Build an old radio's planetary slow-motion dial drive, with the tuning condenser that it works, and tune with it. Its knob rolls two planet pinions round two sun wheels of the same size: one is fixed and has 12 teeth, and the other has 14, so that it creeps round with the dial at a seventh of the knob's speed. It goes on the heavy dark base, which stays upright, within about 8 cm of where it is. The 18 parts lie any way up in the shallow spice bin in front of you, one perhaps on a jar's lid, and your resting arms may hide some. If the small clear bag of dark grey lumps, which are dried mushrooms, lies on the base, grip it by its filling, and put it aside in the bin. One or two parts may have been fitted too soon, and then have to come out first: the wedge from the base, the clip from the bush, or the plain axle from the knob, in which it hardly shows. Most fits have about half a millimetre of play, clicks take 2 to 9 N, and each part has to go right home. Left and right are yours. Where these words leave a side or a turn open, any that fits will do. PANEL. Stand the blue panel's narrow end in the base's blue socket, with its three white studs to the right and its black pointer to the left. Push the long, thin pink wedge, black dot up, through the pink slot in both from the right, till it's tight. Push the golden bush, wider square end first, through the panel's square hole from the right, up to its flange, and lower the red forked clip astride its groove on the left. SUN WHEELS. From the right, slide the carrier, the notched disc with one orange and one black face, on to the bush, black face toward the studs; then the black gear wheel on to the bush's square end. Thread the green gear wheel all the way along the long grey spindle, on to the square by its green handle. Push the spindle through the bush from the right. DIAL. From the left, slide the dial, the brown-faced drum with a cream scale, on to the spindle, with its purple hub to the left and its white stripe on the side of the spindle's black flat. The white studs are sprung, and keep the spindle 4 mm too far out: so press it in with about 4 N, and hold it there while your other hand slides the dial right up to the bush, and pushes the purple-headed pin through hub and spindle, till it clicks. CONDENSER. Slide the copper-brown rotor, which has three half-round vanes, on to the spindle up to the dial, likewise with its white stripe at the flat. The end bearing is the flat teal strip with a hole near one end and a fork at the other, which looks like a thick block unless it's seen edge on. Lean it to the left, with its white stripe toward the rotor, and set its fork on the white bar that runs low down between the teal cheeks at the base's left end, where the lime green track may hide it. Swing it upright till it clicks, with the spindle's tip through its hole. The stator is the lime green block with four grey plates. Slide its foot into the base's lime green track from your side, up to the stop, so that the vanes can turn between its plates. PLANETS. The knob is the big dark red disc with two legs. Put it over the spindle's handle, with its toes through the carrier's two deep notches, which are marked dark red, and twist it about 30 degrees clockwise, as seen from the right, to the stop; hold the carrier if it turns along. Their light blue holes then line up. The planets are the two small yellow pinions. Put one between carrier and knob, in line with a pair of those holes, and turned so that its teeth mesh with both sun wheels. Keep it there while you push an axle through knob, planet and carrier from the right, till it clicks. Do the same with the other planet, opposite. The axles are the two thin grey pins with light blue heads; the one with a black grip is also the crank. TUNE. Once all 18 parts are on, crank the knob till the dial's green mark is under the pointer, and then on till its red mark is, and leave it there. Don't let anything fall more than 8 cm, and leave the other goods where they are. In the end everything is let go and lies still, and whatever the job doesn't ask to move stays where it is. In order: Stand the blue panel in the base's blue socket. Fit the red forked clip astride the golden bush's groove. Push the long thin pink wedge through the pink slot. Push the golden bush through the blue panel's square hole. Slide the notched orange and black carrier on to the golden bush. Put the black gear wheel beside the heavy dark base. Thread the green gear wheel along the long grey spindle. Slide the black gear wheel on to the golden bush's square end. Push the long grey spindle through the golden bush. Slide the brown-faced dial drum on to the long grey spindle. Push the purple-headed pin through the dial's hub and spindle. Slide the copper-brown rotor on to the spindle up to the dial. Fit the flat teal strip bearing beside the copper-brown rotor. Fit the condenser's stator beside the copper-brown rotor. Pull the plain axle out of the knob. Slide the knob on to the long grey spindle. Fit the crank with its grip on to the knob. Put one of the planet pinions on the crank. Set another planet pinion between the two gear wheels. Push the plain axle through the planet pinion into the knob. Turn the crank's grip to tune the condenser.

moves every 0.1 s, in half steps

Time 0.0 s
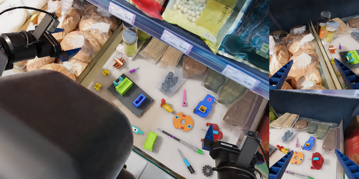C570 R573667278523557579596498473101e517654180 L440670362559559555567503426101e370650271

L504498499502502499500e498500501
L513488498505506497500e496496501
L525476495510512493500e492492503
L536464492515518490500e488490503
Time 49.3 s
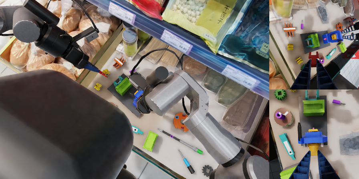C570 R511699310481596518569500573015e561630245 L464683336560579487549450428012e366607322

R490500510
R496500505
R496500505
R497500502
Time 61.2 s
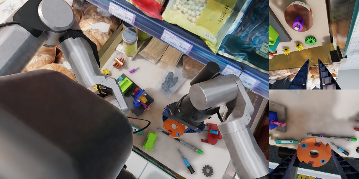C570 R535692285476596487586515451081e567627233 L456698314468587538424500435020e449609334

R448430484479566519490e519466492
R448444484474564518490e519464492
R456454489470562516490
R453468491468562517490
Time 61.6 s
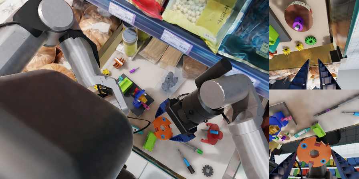C570 R523681282456588484550509414081e569624232 L456698314468587538424500435020e449609334

R454478493468564517490
R455488494464562518490e506496481
R456494496462560519490e506496481
R464500500460558515490
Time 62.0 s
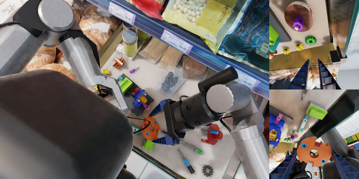C570 R512679281437577486505486401081e570624228 L456698314468587538424500435020e449609334

R464502500456556518490
R466500504455556519490
R466500506455556519490
R470500509453554520490
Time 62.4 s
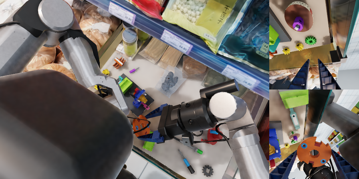C570 R505678282422563492469451418081e568628224 L456698314468587538424500435020e449609334

R475500510450552519490
R480502514449550520490
R481500515448548523490
R485500517446546524490
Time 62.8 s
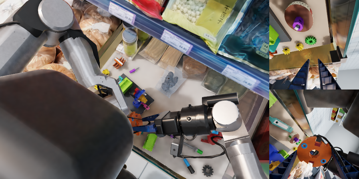C570 R500678285412547502456420459081e567631220 L456698314468587538424500435020e449609334

R489500520446544524490e485526481
R493502522445544526490e485526481
R494498523446542527490
R501500523445540530490
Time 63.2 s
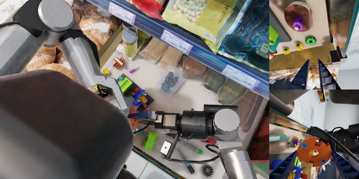C570 R499678290406532515469405510081e564635216 L456698314468587538424500435020e449609334

R504500524445540530490
R509506523444538531490
R515508521445534533490
R519518521444534535490
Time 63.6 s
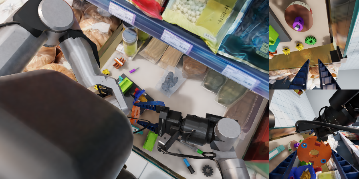C570 R501679295406518530501416554081e562638213 L456698314468587538424500435020e449609334

R521522520445534537490e478526486
R526530516445532540490e475530488
R534530518446532542490
R539540515447530543490
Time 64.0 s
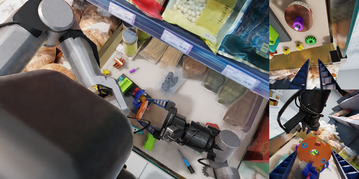C570 R507685299412506547538450578081e558643211 L456698314468587538424500435020e449609334

R541546513448528545490
R542550512447528546490
R543550514448528545490
R515540526460522537490
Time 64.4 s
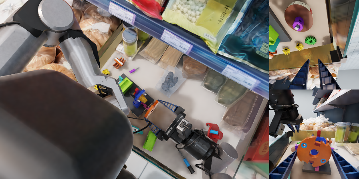C570 R516695302423500564564498577081e553648213 L456698314468587538424500435020e449609334

R489528541469516529490
R479510536484508516490
R481500522
R491494511
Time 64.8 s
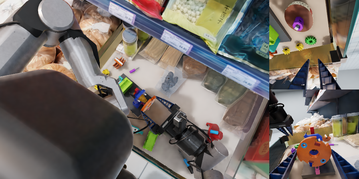C570 R513698308427500568567513573081e551651215 L456698314468587538424500435020e449609334

R495494506
R499496503
R499496503
R499496503
R499496503
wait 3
R495498503
R495498506
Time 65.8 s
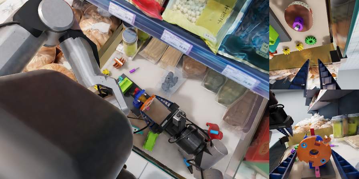C570 R512697309426499568567513573081e550651215 L456698314468587538424500435020e449609334

R493500507502500499490
R495502503
R496502505
R495502506
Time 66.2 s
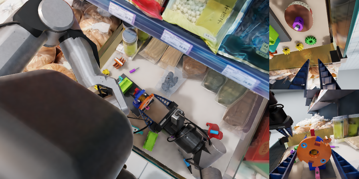C570 R511697310426499568567512573081e550651216 L456698314468587538424500435020e449609334

R493502507
R495500506502500499490
R495500506
R495502506
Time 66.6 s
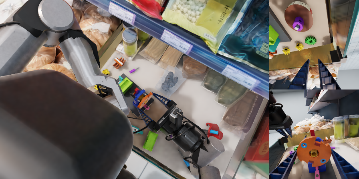C570 R510697311426499568567511573081e550651217 L456698314468587538424500435020e449609334

R498502504
R496502505
R495500506
R498500504
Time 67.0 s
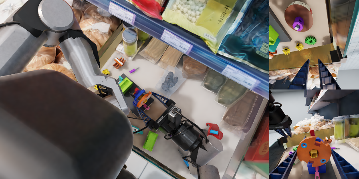C570 R509697312426499568567511573081e549652217 L456698314468587538424500435020e449609334

hold
hold
hold
R498500501
R498500504
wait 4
R500500500
R502500499
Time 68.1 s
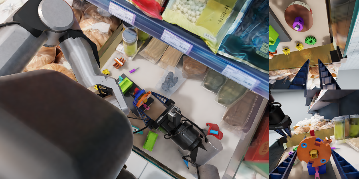C570 R508697312426499568567511573081e549652217 L456698314468587538424500435020e449609334

R502500499500500500514
R502500499500500500509
R502502499500500500506
hold
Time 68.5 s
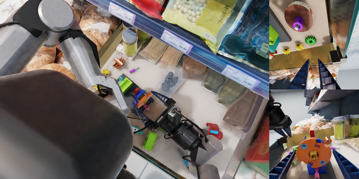C570 R508697312426499568567511573090e549652217 L456698314468587538424500435020e449609334

hold
hold
R509500492
R516500484
R525494469510498490500
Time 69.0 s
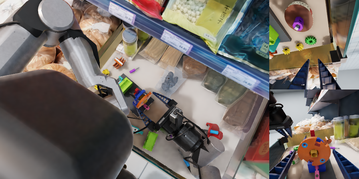C570 R510697311426498567567511574090e550651217 L456698314468587538424500435020e449609334

R527486458521494481500
R510472457537486465500
R491460462549482455500
R485454467553482454462
